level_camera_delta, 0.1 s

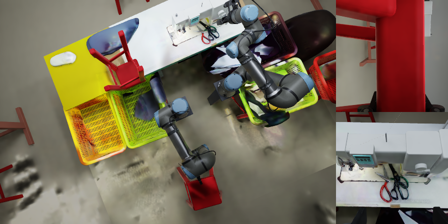R 289 1254 689, -19 88 43, 91 -1 42, 87. L 200 1961 -490, 42 0 -91, 0 -100 0, 53. Camera 2401, -5 100 8, 100 5 0

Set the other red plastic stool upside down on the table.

L500498499500500500459
